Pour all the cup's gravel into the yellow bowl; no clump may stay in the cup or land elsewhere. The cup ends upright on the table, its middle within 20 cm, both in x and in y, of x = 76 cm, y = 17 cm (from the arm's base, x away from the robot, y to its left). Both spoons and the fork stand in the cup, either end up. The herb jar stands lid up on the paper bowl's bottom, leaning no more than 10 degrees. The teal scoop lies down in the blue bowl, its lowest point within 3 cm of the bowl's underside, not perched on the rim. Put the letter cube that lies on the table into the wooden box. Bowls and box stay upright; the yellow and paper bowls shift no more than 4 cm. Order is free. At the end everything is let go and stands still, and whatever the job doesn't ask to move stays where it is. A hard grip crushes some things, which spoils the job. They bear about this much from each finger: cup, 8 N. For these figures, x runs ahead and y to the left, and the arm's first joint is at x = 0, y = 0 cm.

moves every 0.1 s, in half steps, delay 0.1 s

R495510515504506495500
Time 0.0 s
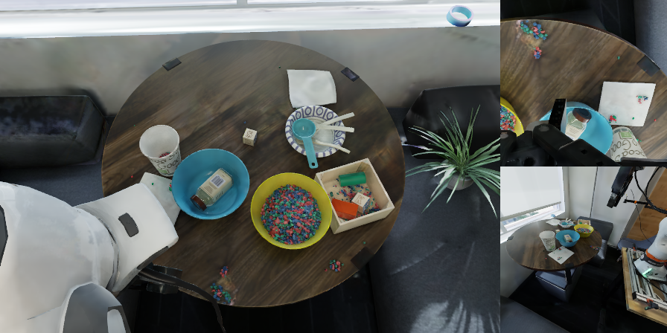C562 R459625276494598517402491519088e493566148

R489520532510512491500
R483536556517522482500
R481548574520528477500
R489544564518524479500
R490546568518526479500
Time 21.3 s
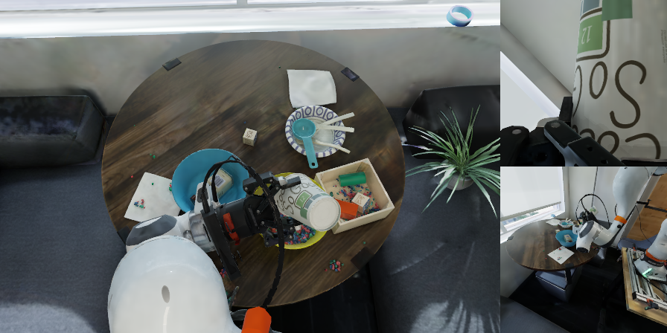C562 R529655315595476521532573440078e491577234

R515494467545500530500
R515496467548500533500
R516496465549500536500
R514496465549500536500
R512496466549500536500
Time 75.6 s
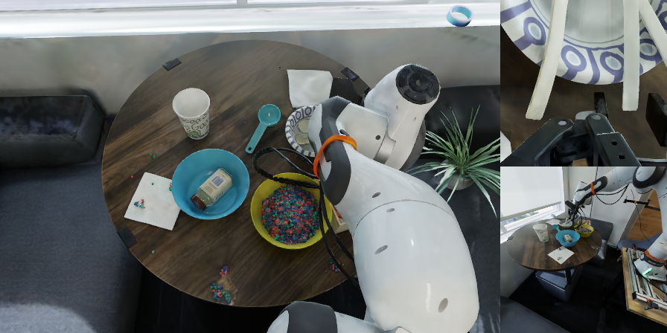C562 R565689373500593536522465591036e528595242

R503500503
R503496499
R501494496
R499496496
R497498495
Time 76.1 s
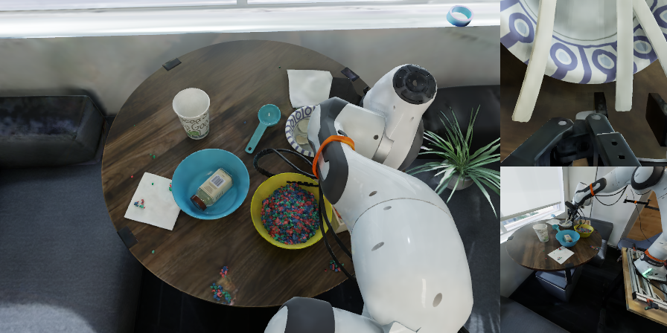C562 R566690374501593536522464591036e528596243

R497500495
R497500495
R497500495
R497500495
R497500495
R497500495499500502464
R497500495499500502464
R497500495499500502467
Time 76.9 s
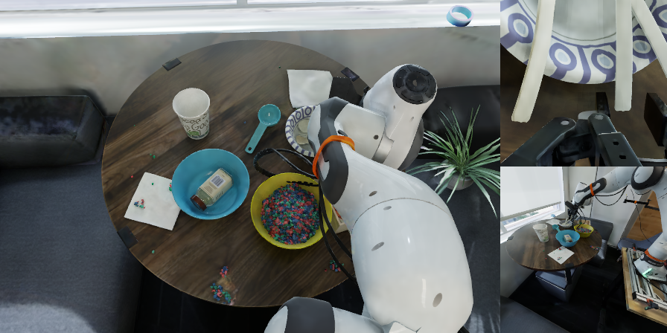C562 R566690374501593536522464591029e528596243

R497500495499500502477
R497500495499500502486
R497500495499500502491
R497500495499500502491
R497500495499500502491
R497500495
R497500495
R497500495
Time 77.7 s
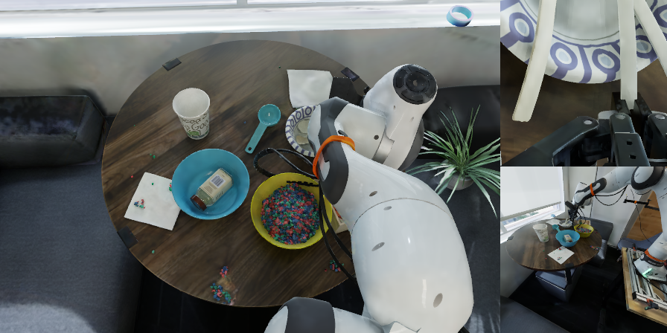C562 R566690374501593536522464591009e528596243

R497500497
R496480499
R496460501
R495428503
R497400503
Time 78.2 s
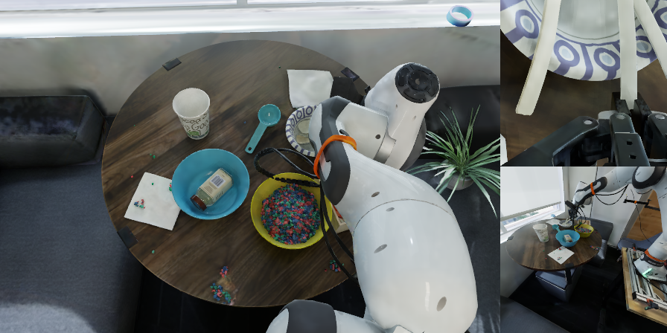C562 R566688373501593536522465591009e528595242

R499400504
R500412506
R501444509
R502474513
R503492516
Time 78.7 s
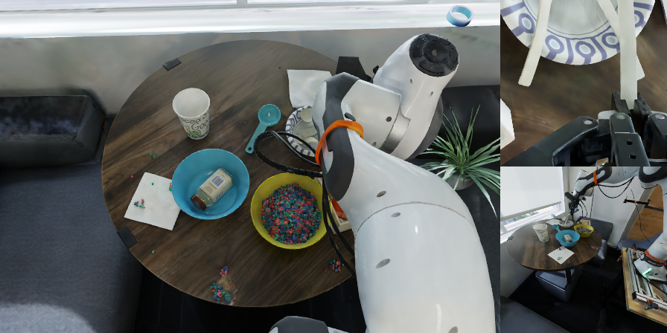C562 R565673372501594535522466591009e526589238

R505500516
R504500518
R504500518
R504500518
R505500516
R504502514
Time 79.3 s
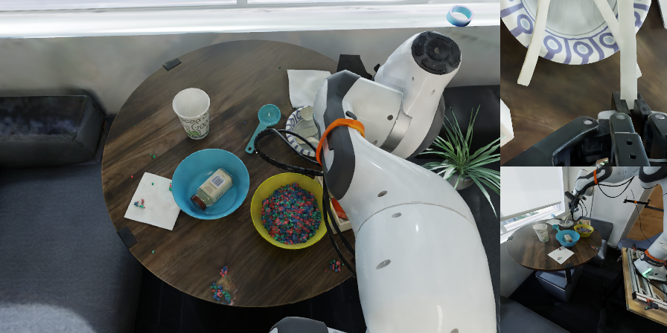C562 R565672372501593536523465591009e526589239

R502502511
R499502508
R499500504
hold
R497498497
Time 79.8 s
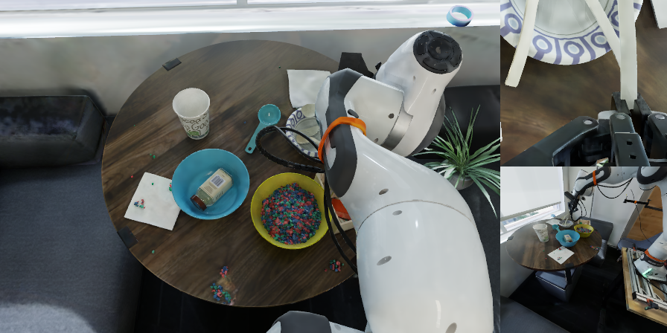C562 R566673374501593536523464591009e526591240

R499498497
R499498496
R499498496
R501498496
R501498496
R501498496
R501498496
R489482496
R476466496
R446436497499500496491
R422414495499500491491
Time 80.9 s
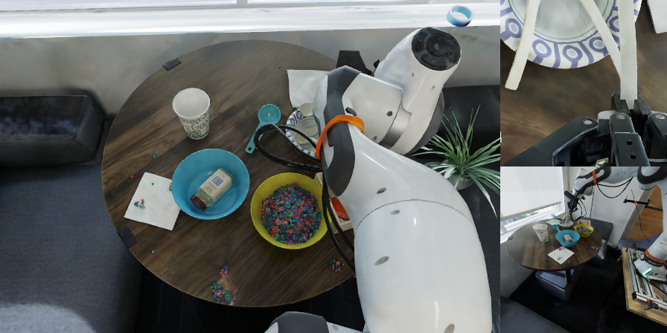C562 R564670375500593536522464591009e525589239

R408414490498502482491
R408428484496504473491
R417446478496504467491
R445470475497504472491
R448476474498504470491
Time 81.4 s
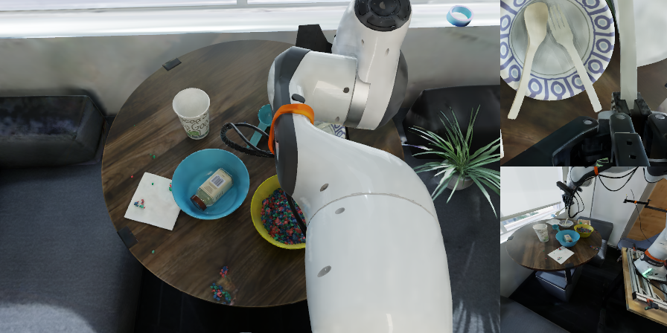C562 R546655377509593537516462591009e515582237

R449476476499504466491
R442474478500504462491
R428468482501502460491
R420466481501500458491
R426466481501500460491
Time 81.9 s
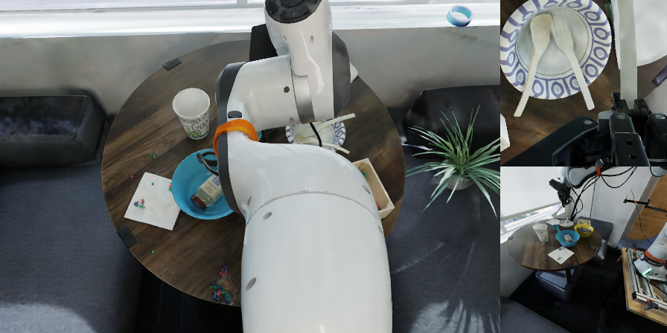C562 R532649376529589536507461592009e505578234

R426466481501500460491
R425464483501500458491
R431466485501500460491
R426466488503500461491
R422464493503500459491
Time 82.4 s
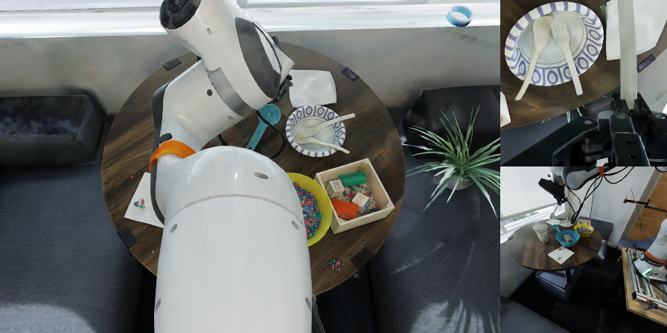C562 R519643374547581535497462592009e496576233

R427464496503498461491
R423462502503498459491
R422462507506496458491
R426466513505496460491
R420472519505496460491
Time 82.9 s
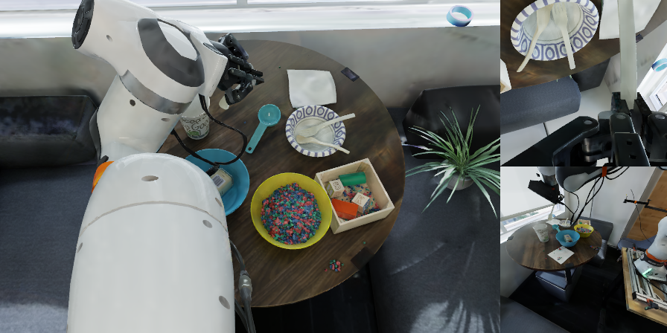C562 R504636371564568535487465593009e487576232

R416476522506496458491
R421480526505496460491
R415484526505496460491
R411486527506496458491
R417488527507496460491
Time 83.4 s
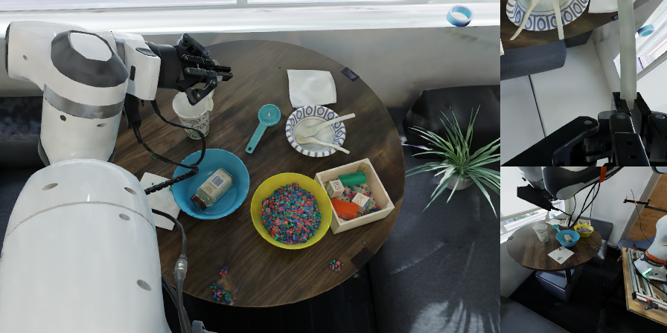C562 R489632370578552535478470593009e478580235

R412494529507494460491
R408500530506494458491
R429500529505494466491
R437518529506494470491
R447532531505494474491
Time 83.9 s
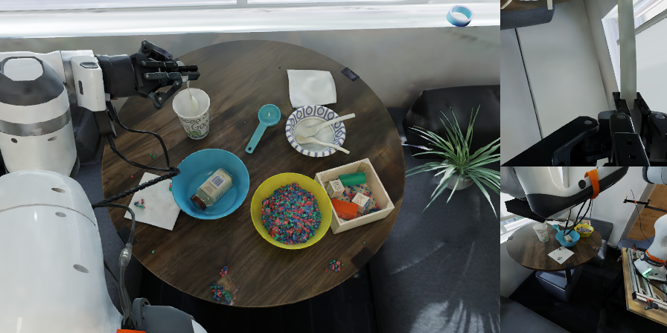C562 R474631370587534536471476592009e467589239

R464556530505496480491
R475578530505496485491
R484568528506496489491
R488572528507494492491
R488570528506494494491
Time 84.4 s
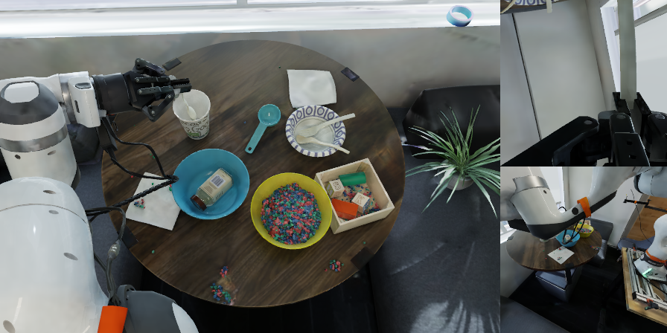C562 R470642371589527536469479593009e462597243

R487564525508494496491
R485560526508492496491
R485554526508492496491
R484548528507492498491
R484542528507490498491
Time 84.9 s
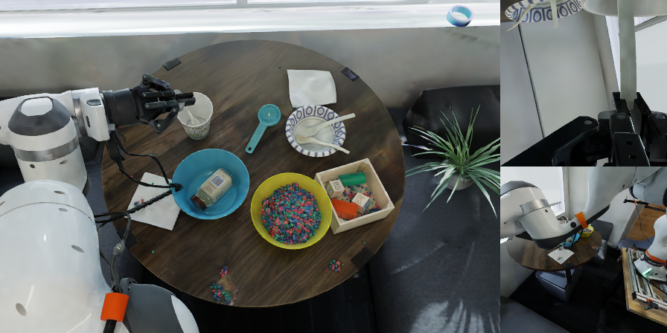C562 R470653371590526535470479593009e461601245

R484532528507490498491
R484528528505490497491
R484526528505490497491
R484528528505490497491
R484530528507490498491
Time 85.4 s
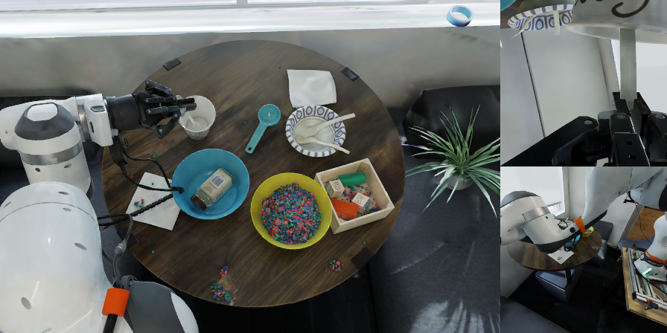C562 R470657371590526534471479593009e460603246

R485532526507490498491
R485526526506490500491
R484520528506488500491
R484514528506488500491
R487512527504490499491
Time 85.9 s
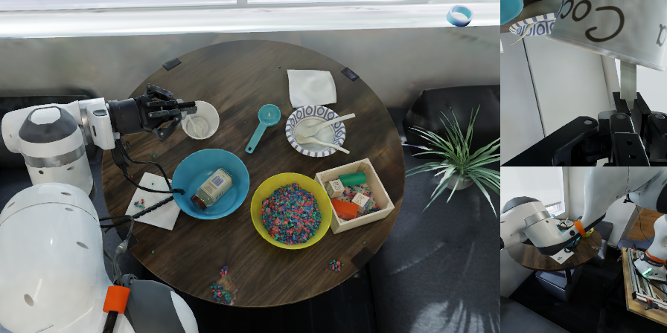C562 R470660371590525534471479593009e460605247

R487512527504490499491
R487512527504490499491
R489512521505492497491
R493510515504494499491
R495506509
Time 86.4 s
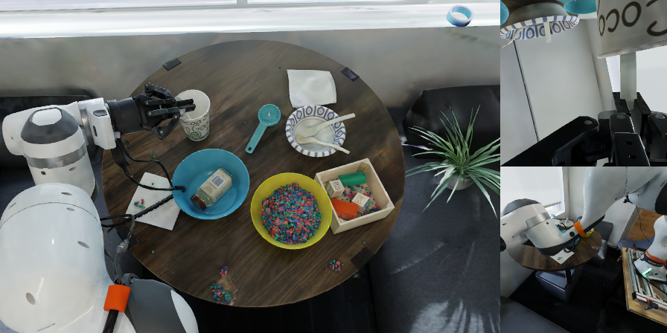C562 R469661374589525538467478592009e460606247

R499500504
R500496500
R501496498
hold
hold
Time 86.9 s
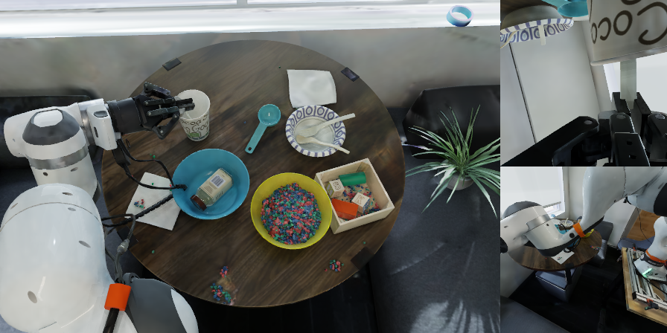C562 R468662375589524539466476591009e460606247

hold
R501498498498500499517
R501498498498500499517
R501498498498500499517
R501498498498500499508
hold
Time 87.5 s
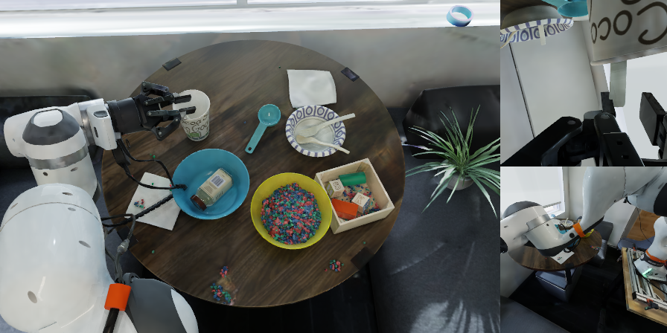C562 R468662375589524539466476591027e460606247

hold
hold
hold
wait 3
R490486492
R477472488
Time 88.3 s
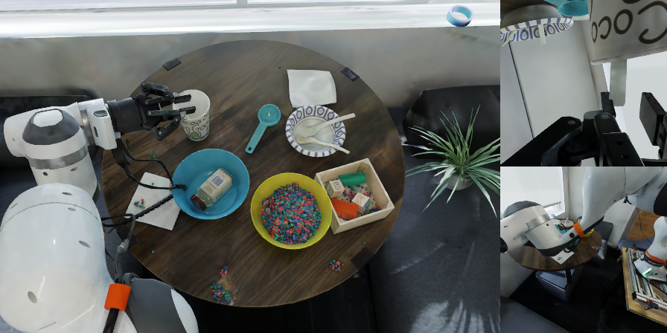C562 R468661375589524539466477591027e460606247

R476464483499500502500
R478460478499500504500
R509472480499502510500
R540490482496500518500
R573510485494500525500
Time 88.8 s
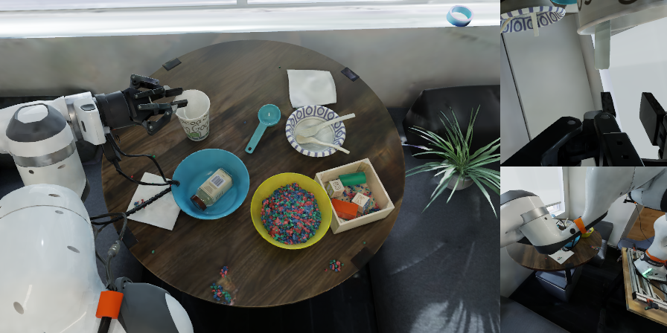C562 R465654374588525541465476590027e460603245

R593522487492496531500
R599528487491496533500
R599530483493496533500
R592530478494496536500
R587532479494494536500
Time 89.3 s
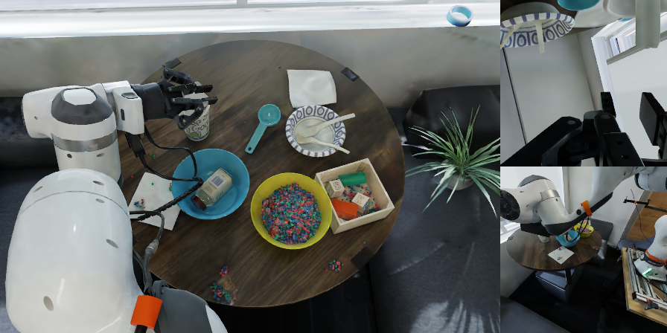C562 R482655376583538541466475591027e470592243

R559526476494496530500
R559526476494496530500
R560528478494496530500
R572530482493494533500
R556524483493496527500
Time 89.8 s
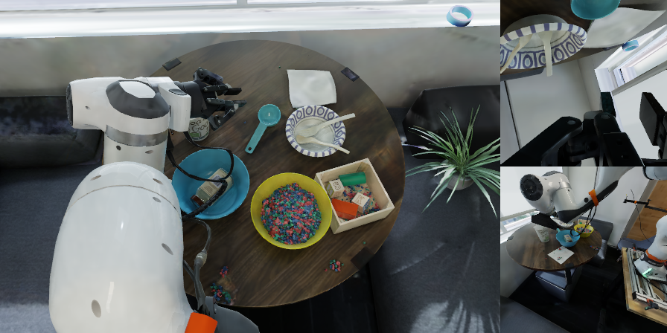C562 R497658376574552543468472590027e480584240

R562522485493496527500
R562522485494496530500
R570524488494494532500
R555520487495496526500
R561518487495496526500
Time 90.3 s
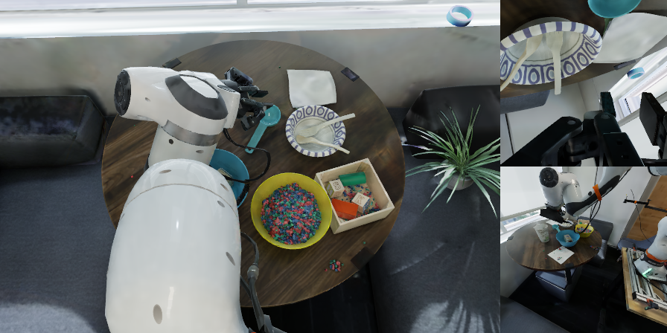C562 R512661376565563543469470590027e489580238

R561520489495496528500
R569524490494496532500
R554520491495496526500
R558518492495496528500
R559520495494496530500
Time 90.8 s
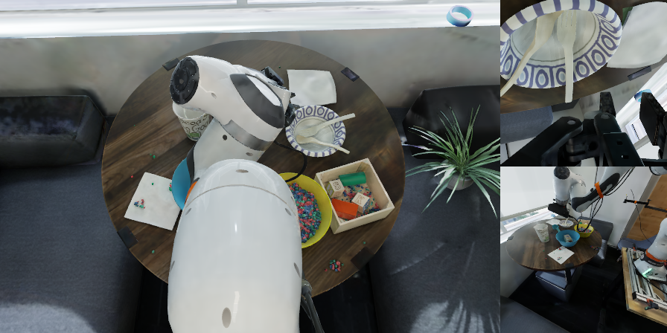C562 R528664376553573543471468590027e498579237

R567522495494494532500
R552518496496496524500
R557518500495496526500
R558524503497496528500
R567528508495496532500
